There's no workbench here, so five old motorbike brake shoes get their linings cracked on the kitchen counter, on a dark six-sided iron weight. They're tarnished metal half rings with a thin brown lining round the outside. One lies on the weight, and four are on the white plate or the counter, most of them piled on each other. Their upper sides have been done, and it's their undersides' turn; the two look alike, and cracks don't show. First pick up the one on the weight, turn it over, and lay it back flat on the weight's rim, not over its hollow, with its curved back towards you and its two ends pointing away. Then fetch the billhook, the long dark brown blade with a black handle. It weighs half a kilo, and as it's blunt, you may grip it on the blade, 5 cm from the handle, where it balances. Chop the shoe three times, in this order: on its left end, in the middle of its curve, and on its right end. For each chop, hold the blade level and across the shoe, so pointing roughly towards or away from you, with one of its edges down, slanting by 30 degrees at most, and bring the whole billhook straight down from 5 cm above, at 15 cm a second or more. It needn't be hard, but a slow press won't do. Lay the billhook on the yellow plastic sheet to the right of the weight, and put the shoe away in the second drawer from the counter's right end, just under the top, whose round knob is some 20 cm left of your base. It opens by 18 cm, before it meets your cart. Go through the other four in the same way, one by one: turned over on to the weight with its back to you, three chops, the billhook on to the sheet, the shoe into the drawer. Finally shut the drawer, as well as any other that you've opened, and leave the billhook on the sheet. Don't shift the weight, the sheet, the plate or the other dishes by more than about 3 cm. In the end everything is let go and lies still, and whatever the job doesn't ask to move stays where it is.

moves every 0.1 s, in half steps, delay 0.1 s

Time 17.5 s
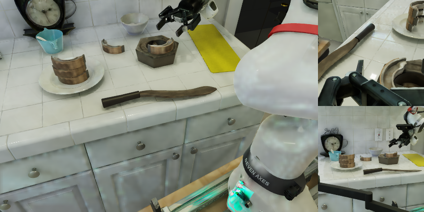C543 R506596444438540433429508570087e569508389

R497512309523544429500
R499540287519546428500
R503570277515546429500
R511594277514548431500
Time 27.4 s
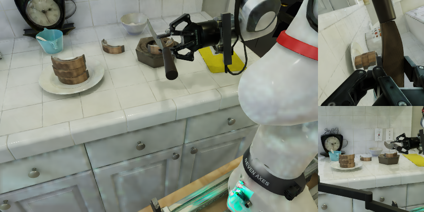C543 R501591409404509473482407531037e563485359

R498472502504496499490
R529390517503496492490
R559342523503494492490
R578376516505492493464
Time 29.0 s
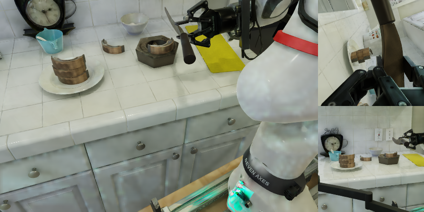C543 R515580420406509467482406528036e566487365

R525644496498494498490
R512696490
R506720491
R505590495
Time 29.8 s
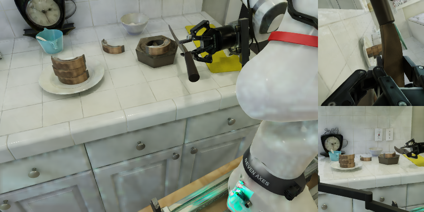C543 R519595422407509466480407531036e565495376

R560462515486548463490
R562532519494548444490
R558566530502540433490
R557570545511526425490
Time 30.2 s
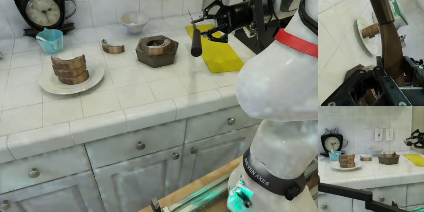C543 R529587430405526484470413539036e569485360

R557564555517514418490
R560556565519504414490
R560552574522498412490
R564546584524492413490
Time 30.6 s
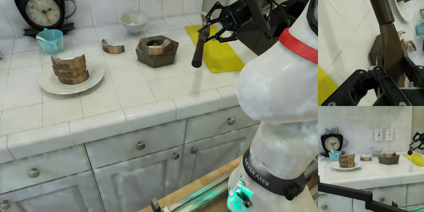C543 R537597438419558494445426539036e568482352

R567544593524488413490
R569544604521482414490
R567546613519478414490
R563554635510468419490
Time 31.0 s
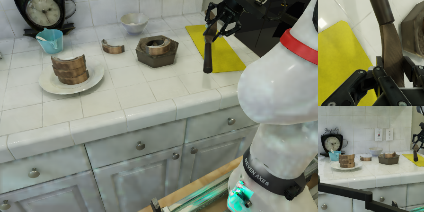C543 R547604451455589498414458530036e565482352

R558560654499460423490
R544578652493460438490
R534596642489464449490
R523590601489474468490
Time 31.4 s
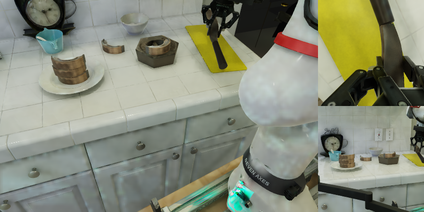C543 R554611467490599493402491516036e559488365

R519576566493480481490
R513548541498486487490
R512524526501488492490
R510508522503488494490
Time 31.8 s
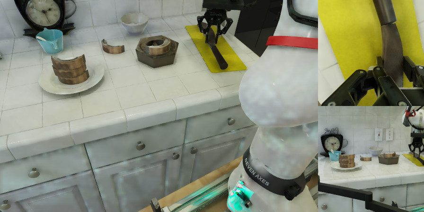C543 R555622475499599488401500511036e555497379

R509502518503488494490
R509502516503488494490
R510502514503488494490
R510504514503488494490
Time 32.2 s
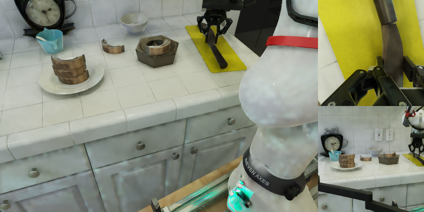C543 R555622476499599488401501511036e555497379

R510504514503488494490
R506504513503490496490
R502504511502492498490
R501504508
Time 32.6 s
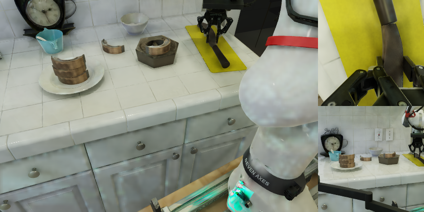C543 R556623477502599488400503508036e554498380

R501502506
R501502504
R504500503
hold
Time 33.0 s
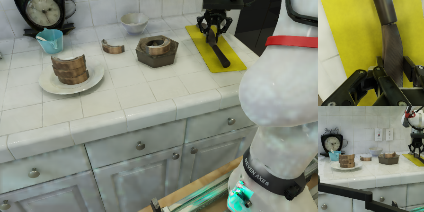C543 R556623477502599489400503506036e554498380

hold
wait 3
R495468495499500504490
R493434493501500506490
R468414464501500531490
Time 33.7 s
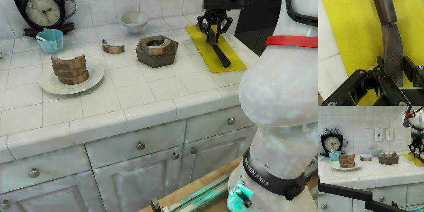C543 R557622478502599489400503506036e555498380

R441402431500500557490
R419406396498498579490
R412416375498498589490
R405422357496496591490
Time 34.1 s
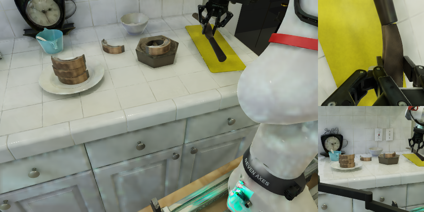C543 R549612474477597491403477505036e560493374

R396422352494494592490
R387414346482490580490
R383404345474486568490
R384392350462482554490
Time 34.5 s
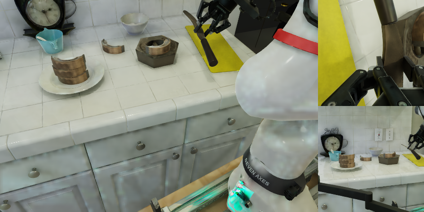C543 R536604455440578483421439504036e565488365

R386384352455480547490
R403374357447484546490
R421370360439490546490
R455386388453506561490
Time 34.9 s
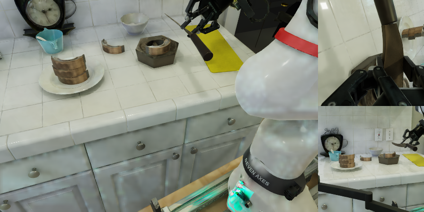C543 R523593437429560463433426507036e565486362

R482406418469520574490
R492448442485530574490
R492482454492532570490
R487490467495524550490
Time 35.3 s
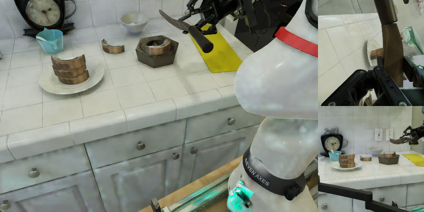C543 R518582424415531457457413522036e567486362

R481486480494514533490
R481474491494506521490
R484462497495504515490
R486458498496504513490
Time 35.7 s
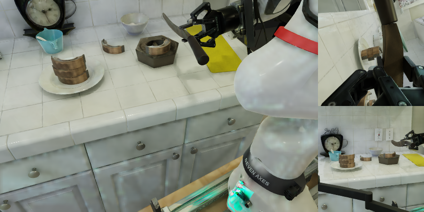C543 R518586420408516464474407526036e569487365

R486460498496504513490
R490466498496502509490
R494478497497502506490
R499486496
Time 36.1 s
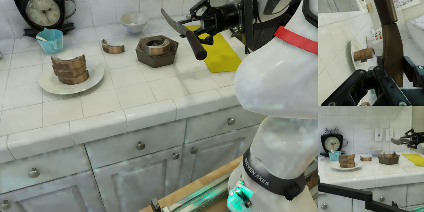C543 R517582420407511465479406527036e569487365

R501494496
R501498496
hold
hold
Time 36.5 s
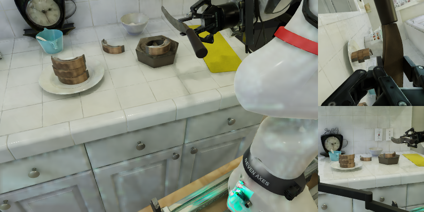C543 R517580420407510465480406527036e569487364

hold
hold
hold
hold
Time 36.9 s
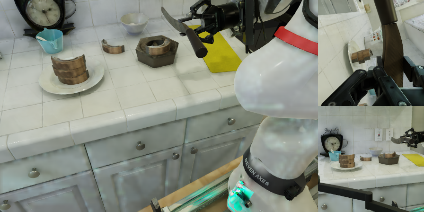C543 R517580420407509465480406528036e569487364

R499554504
R499606504
R499656504
R497688504
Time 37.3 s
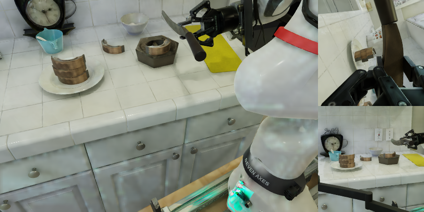C543 R517583420407511466479407529036e569487365

R497614504
R497526508503496505490
R501494516500496498463
R505490517501496494463
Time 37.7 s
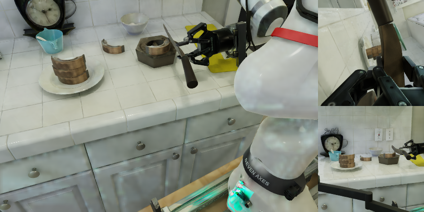C543 R516598418406508466482406528037e569494376

R504494511501496496464
R503500505
R504506503
R504506501
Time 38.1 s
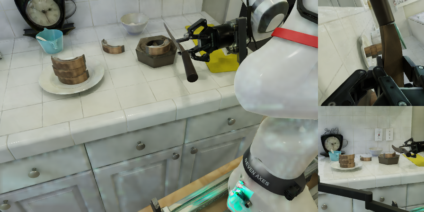C543 R516597420406509467480406529036e569493374

R504508501
R504508501
R502508500
R502506500
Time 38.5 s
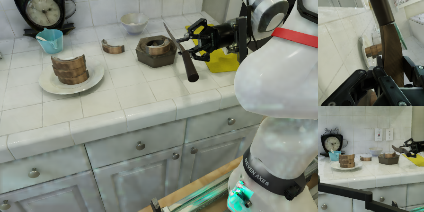C543 R516597420407510466480406528036e569493374

R502506500
R502506502
R502504502
hold
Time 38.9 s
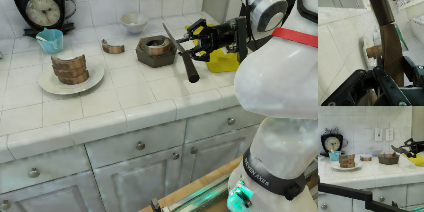C543 R516597420407511465479406528036e569493375

hold
hold
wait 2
R502452500501498492490
R504408501502496486490
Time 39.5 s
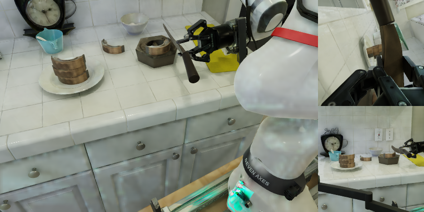C543 R516598420407510465479406528036e569493375

R515422509503488460490
R524450512507482438490
R542500540512486421490
R552538564515494415490
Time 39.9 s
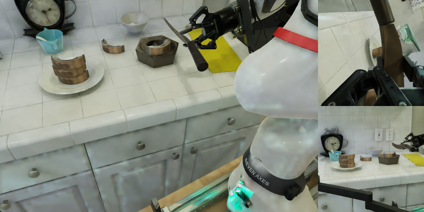C543 R520591423413528459459412525036e568489367

R565562593516504424490
R574574609516512432490
R580574622515516440490
R585574631514516446490
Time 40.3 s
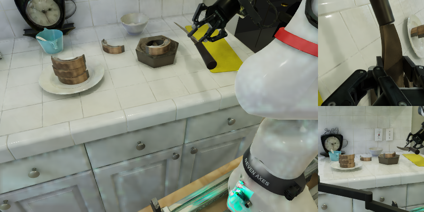C543 R531599435432563464428433520036e566487363

R585568641514512446490
R586564647514508444490
R584550657517498440490
R581538665520488434490
